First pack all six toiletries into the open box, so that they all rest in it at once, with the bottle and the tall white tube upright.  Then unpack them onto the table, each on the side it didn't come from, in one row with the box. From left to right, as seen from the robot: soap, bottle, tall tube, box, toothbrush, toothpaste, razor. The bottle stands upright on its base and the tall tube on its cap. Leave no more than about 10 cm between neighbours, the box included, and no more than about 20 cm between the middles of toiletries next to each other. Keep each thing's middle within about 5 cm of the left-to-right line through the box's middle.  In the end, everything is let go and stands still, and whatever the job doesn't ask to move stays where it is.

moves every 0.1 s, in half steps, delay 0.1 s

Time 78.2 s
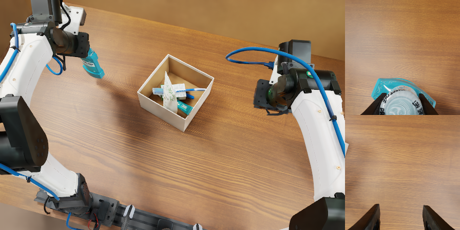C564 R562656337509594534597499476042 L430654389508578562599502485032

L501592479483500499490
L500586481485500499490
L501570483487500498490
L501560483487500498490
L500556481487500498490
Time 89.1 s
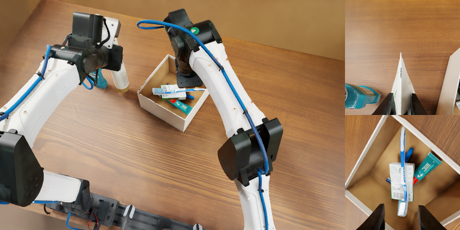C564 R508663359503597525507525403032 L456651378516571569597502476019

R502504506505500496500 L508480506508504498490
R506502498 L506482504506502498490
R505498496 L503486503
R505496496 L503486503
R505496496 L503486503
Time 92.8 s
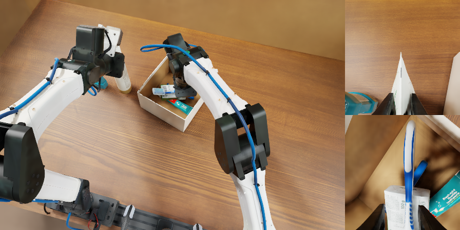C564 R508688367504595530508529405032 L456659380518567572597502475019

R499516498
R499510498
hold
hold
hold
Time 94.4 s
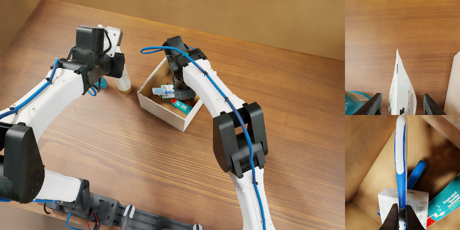C564 R507691367504596528507528404008 L455659377517569570597502475042

R470454510507500502493 L491472459
R464438514509500503493 L494448468506500498500
R463426521512500505493 L494434475510502497500
R473422515509496501493 L494434475508502498500
R482424514508494499493 L493436473508502498500
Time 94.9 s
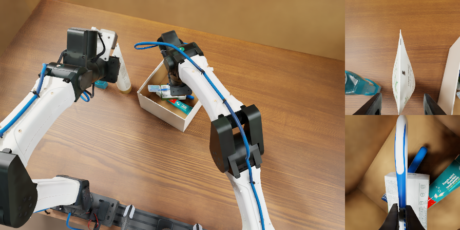C564 R503682367503596528508527404008 L453652370517569570597501475042

R503416501508484499493 L508434468508508499500
R520406489508474498493 L521432460506514500500
R541396472507450496493 L543450463496530506500
R553374462512428498493 L565470466487544511500
R575378459518406503493 L584488473482556514533
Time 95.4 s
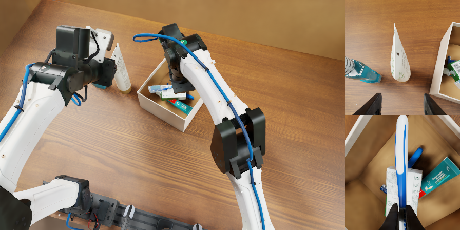C564 R508675362501597525526524406008 L455645362521573565594502466042

R585396458521388506493 L596500477478564518533
R591444456518380505493 L597508487481568519515
R588480461518378505493 L594510499485570519500
R582526467519382500493 L590520506486570521500
R578552475524388496493 L589526509487572523500
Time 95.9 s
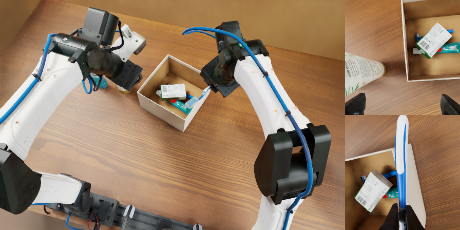C564 R534674356481595525577530444008 L473650359531588537570505429075

R563578482523404494493 L585530515490570526500
R553594489523418494493 L578534519493568530500
R538564500520446496493 L578538521495568529500
R527544504513468496493 L576542521497568530500
R511516507510484499493 L571550519497566530500
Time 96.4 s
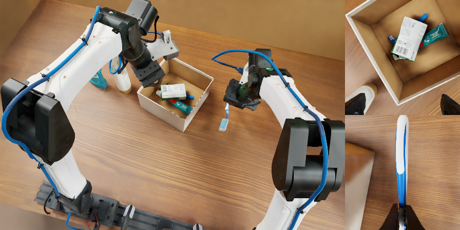C564 R546691354476594525592530476008 L487658362526595517538506408075

R502496508509490501493 L569554518499562530500
R497490505505492503493 L545564510495546523500
R497490503504494505493 L527574504491532518500
R497490505504496505493 L515542506500516506500
R497490505504496505493 L518508515510508497500
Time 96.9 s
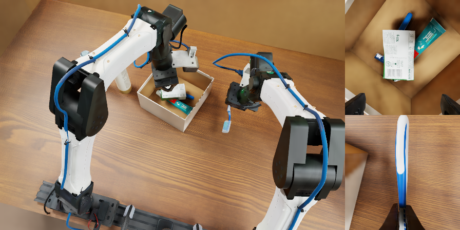C564 R546692355476593527593530480008 L494671365517598506512504401075

R497490505 L516490510511504494500
R497492505 L507494496
R497492505 L503494491
R499492504 L503492491
R499492504 L503492491
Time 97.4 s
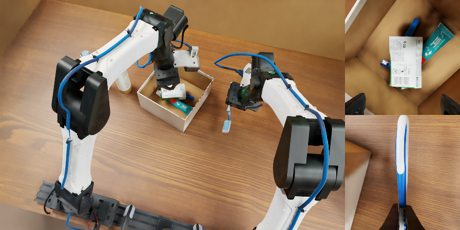C564 R546691355474593527593532482008 L496671367519598509512507401075

R501494504 L503490491
R501494504 L504488494
R501494504 L504488494
R501494504 L503494497
R501494504
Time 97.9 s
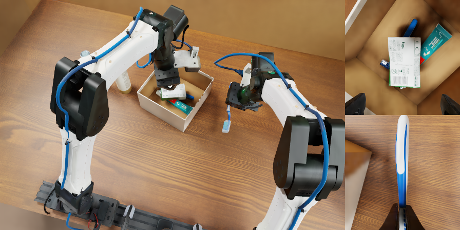C564 R546691355474593527593532482008 L496670366520598510511508401075

R501494504
R501494504
R501494504
R501494504
R501496502
R501496502
hold
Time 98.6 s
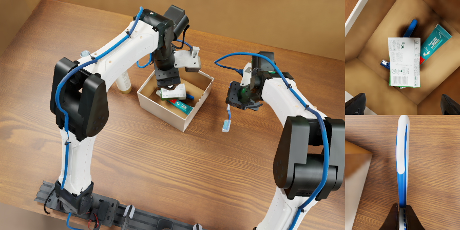C564 R546691355474593527593532482008 L496670366519598510510509401075

hold
R505516496 L509526501498496501500
R508534493497500499493 L518550505496494501500
R507550489 L527586506494492502500
R504568480490498501493 L527618506493492504500
R500576475487498500493 L513626500490494508500
R500578473485498501493 L500610494490496508500
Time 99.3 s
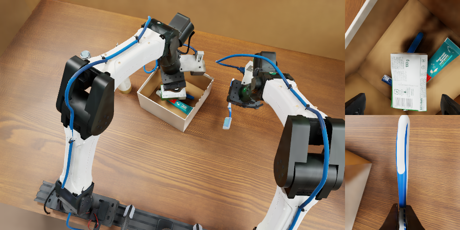C564 R547693358475592531593532483008 L502682368521597512511510401075

R496566474488498502493 L497578497493496504500
R497554478490498501493 L498562501496496501500
R496548476490500501493 L496552499495498504500
R496544476490500501493 L492548496493498504500
R496544474490500501493 L492540496493498504500
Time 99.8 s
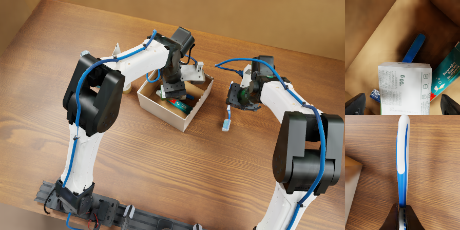C564 R547696358475591531593532483008 L502690368521597512511510401075

R496544474488500502493 L495536497495498504500
R495542472488500502493 L495532497495498504500
R497534478490500501493 L495532497495498504500
R498520486 L495530497495498504500
R499508496 L495530497495498504500
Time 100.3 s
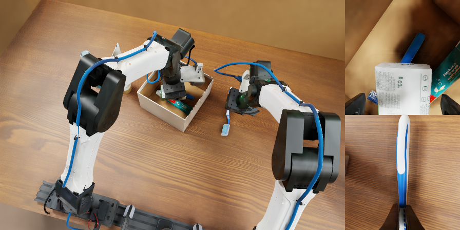C564 R547701355474593527593531481008 L502691368521597512511510401075

L495526497495498504500
L496516499
L498504501
hold
hold
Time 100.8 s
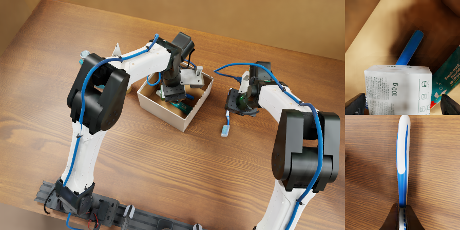C564 R547702355474593527593531481008 L502694367519598510511508401075

L499498503500498500464
L499498503500500500464
L499498503500500500484
L500498500500500500488
R497500499500500500519 L500498500500500500488
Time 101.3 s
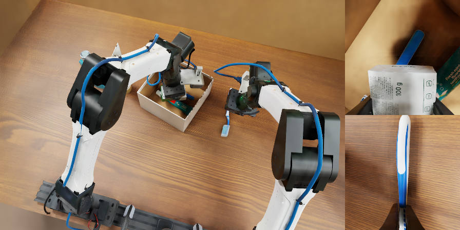C564 R547702355474593527593531481008 L501694367519598510511508401052

R499498498500500500519 L500498500500500500488
R499498498500500500514 L511452515508500493490
L522408529515498487490
R501460516508500499500 L522378529517498486490
R504424532516500499500 L524356530518498486490
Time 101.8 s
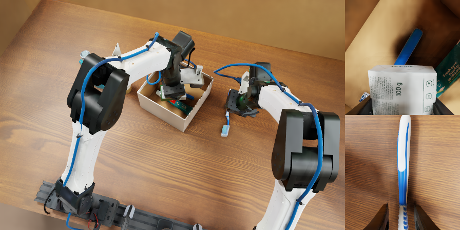C564 R547702354474593526593531481025 L502689368518598510511508401052

R504408532516498499500 L505338528519494488490
R503392537520496498500 L492326532519490488490
R490376535524480490500 L471314533524482490490
R478366530526466483500 L450310535527472493490
R471354528529450478500 L420312539530464496490
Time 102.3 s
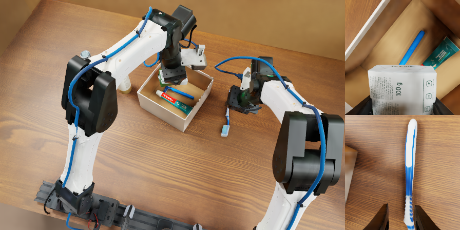C564 R547694355474593525594530486025 L499666370518597514517511402052

R464346524529438474500 L400316543532458496490
R463366521526432470500 L382330545532456496490
R462386519522430470500 L371342544530458495490
R454398521522428472500 L368370541527464491490
R448406527525430473500 L370390540525470486490
